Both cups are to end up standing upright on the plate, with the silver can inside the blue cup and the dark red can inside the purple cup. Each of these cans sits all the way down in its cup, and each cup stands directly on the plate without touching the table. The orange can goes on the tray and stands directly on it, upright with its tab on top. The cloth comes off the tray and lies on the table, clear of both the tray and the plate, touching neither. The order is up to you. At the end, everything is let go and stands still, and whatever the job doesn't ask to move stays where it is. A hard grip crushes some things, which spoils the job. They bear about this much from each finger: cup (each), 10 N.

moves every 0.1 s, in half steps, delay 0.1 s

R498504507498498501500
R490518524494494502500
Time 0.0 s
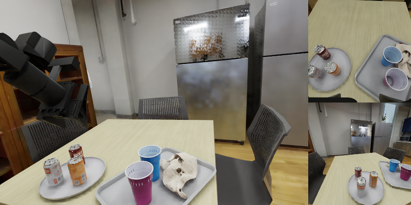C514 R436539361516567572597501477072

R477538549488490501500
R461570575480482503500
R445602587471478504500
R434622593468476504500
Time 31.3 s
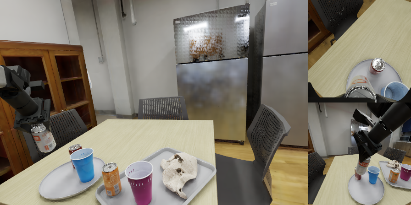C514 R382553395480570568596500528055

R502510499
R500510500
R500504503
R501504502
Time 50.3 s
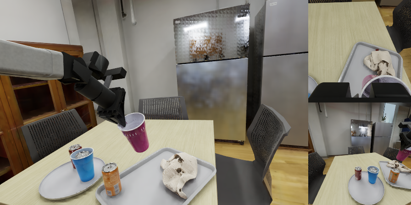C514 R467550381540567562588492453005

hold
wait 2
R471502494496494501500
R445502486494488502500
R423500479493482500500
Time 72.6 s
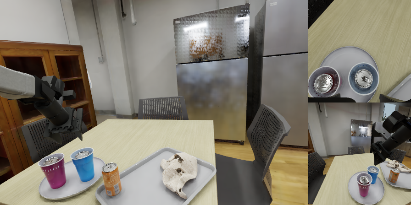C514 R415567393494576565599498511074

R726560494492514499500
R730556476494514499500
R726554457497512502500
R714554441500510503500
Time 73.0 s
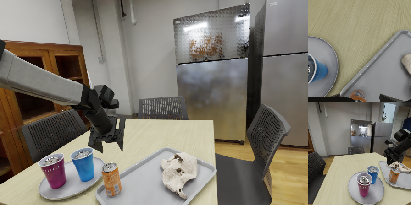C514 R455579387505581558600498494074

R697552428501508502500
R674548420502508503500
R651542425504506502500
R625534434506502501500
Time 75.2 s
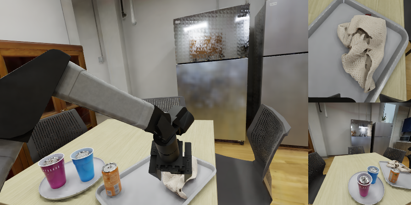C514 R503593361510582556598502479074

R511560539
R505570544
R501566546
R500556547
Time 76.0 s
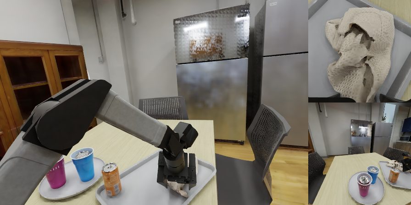C514 R507609370509582557598502481074

R495498506
R495500506
R495500506499502498460
R495498506500502500460
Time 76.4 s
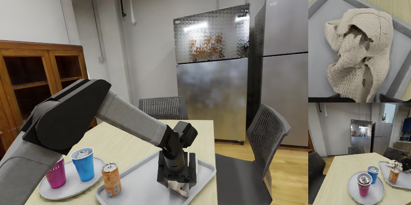C514 R507608371510582556598502479067

R497500502500502500460
R499500498500502500461
R500500497500500500466
R498500497498500501466
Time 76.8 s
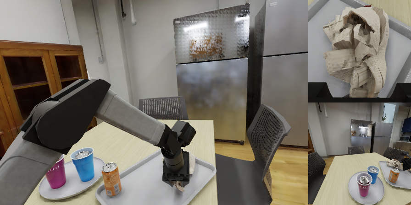C514 R507608372511582556598501478034

R498500497498500501466
R498480497502498499490
R498460497505498496490
R499416498510498490490
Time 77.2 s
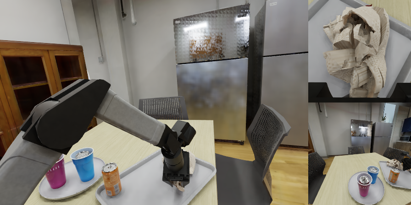C514 R507608372511582556598501478034

R499372498517498483490
R501350502520500480490
R502350503520498480490
R500400500515498487490
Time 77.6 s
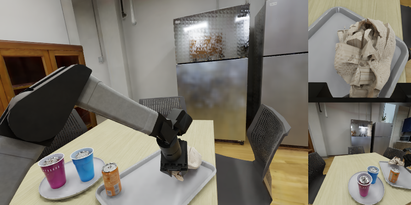C514 R508594372517577561598496478034

R494450495506498495490
R489486491
R487494489
R487494489
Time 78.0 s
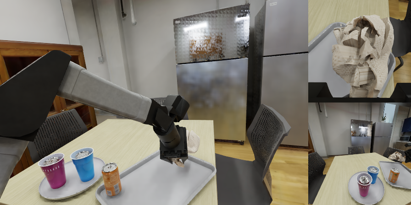C514 R509585373521574565597492478034

R487492492
R491486494
R496480501
R497480502
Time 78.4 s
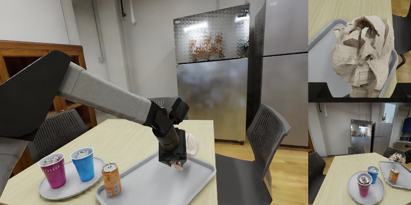C514 R507587372519575563597494478034

R500486503
R498496501
hold
R499504498
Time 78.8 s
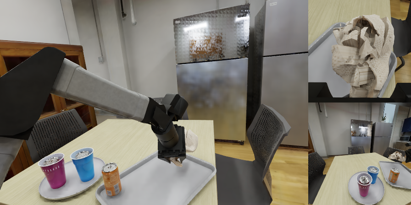C514 R507584372519573565597493479034

R499504498
hold
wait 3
R483504520503500500490
R465504543
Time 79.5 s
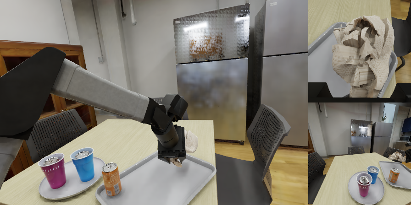C514 R507585372519574565598493479034

R450504561506500501490
R442500577507502500490
R444502573507504502490
R464506549502508503490
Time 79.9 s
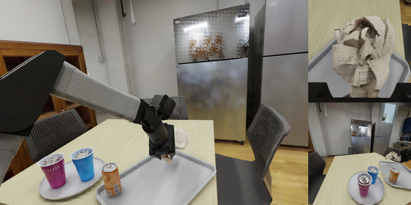C514 R498585382516572568598494483034

R469510545502510503490
R467510554503510500490
R461514565504510502490
R466518555502508503490
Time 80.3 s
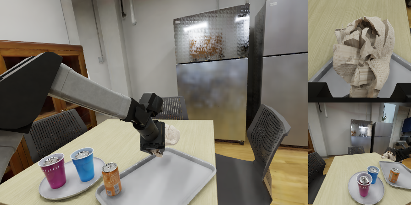C514 R490584390516570569598495483034

R466520559502508503490
R471524566504510502490
R470524574504510502490
R474522563503508500490
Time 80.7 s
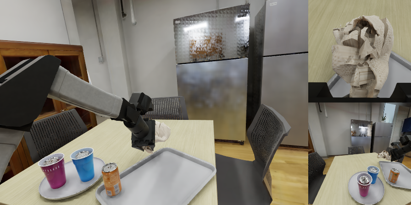C514 R482584398514569571599496484034

R471520566504508502490
R470520571506510501490
R465520580506510501490
R473522564504508502490
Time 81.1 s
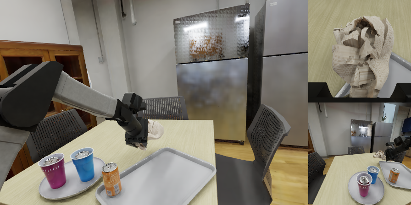C514 R474585407514568572599497484034

R468522565504508502490
R468522568506508501490
R465522578506510501490
R470524564504508502490
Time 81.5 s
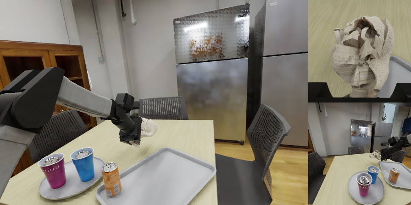C514 R467585416513566574599497485034

R466524565504508502490
R465526568504508502490
R461528575504510502490
R466532559501508502490
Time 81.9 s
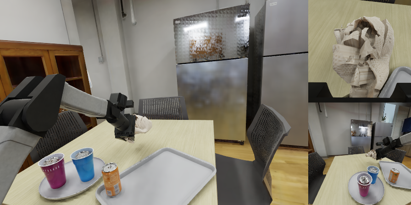C514 R460585426512563577599498486034

R464542556500508503490
R464552559498508504490
R470552557500510503490
R471570548497508502490
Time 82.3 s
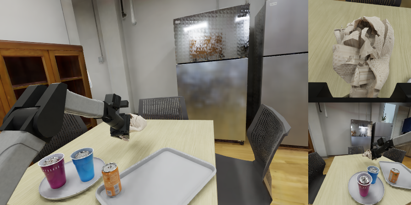C514 R452587435511562578599499487034

R473584542492508503490
R485590531492508503490
R494590519492510503490
R500582510492510503490
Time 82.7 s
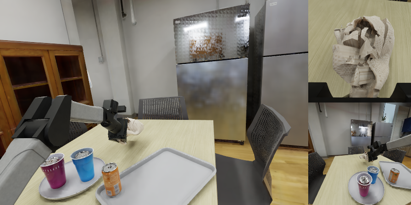C514 R447595441510564576599500487034

R504568509494508502490
R504558509496508501490
R503554510496506501490
R503546508496506501490
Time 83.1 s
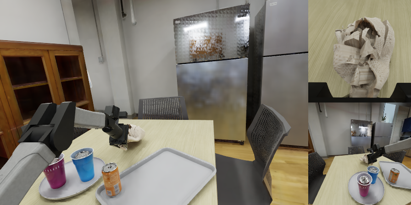C514 R447602441510566574599500486034

R502542506497506500490
R501536504497506500540
R501534504497506500540
R501534504497506500536
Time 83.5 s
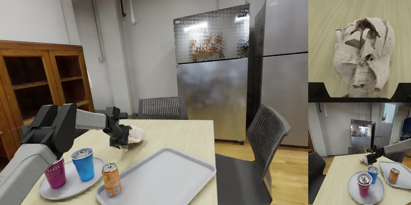C514 R447603441510567574599500486048

R502534506497506500514
R501532502498506501500
R499528498
R499516498
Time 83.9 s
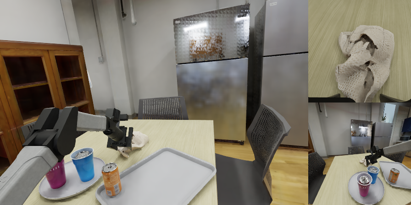C514 R448606442512567573599500484074

R500506500
hold
hold
R499504498
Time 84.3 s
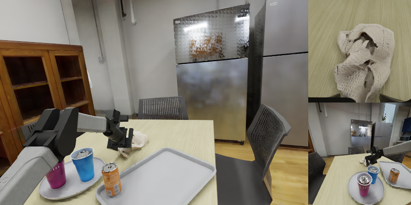C514 R448607442513567573598500483074

R498476494
R499448491
R495402476
R495354469
R497348485509498499500
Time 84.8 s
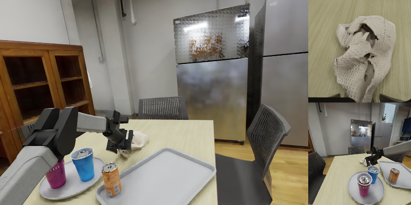C514 R447608438512572568598500483074

R498316487516498495500
R497356490515500497500
R494358468509500499500
R490354453
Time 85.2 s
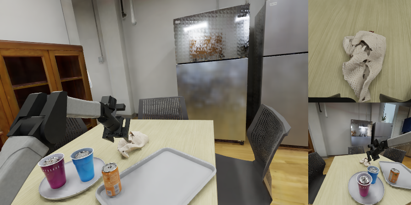C514 R447589436512569571598500483074

R488338439
R493356463510498497500
R494362472513498498500
R494384468509498499500
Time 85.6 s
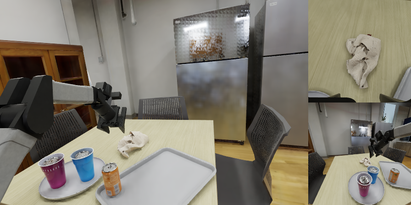C514 R445574429512569571598500482074

R493418470
R495432484506498498500
R498440487508498497500
R497444490508498497500
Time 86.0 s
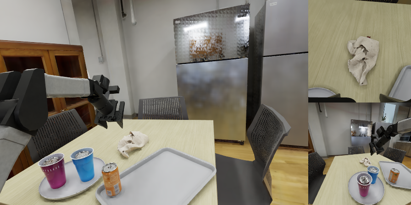C514 R445568426512570570598500482074

R499442491509498499500
R499442491509498499500
R499448491508500497500
R498464494
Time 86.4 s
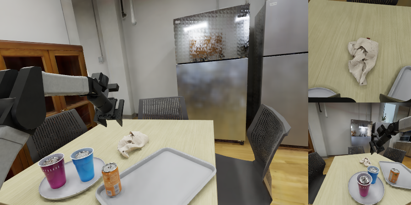C514 R445564426513568572598500482074

R498488494
R499510496
R500520497
R500514500
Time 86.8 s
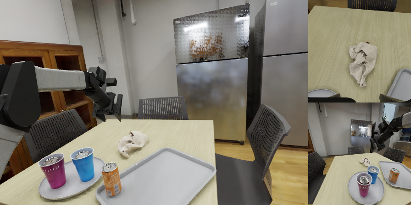C514 R444559425513566574598500483074

R501510502
R501510502
R501510502
R501510502
R501510502
R501510502
R501508502
R501508502
R500508503
R500508503
R501508502
R501506502
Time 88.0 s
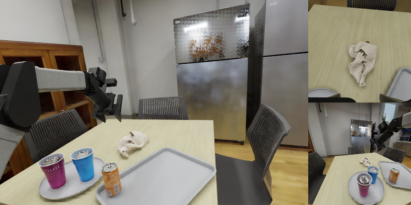C514 R445560425513567573598500482074

hold
hold
hold
hold
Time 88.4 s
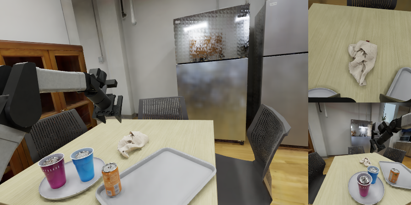C514 R445561425513567573598500482074

hold
hold
hold
hold
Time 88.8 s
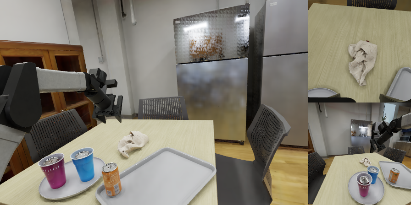C514 R445561425513567573598500482074

hold
hold
hold
hold
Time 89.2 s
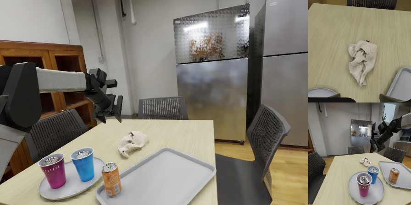C514 R445561425513567573598500482074

hold
hold
hold
hold
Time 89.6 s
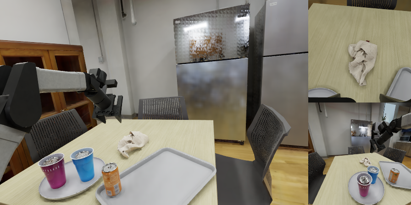C514 R445561425513567573598500482074

done
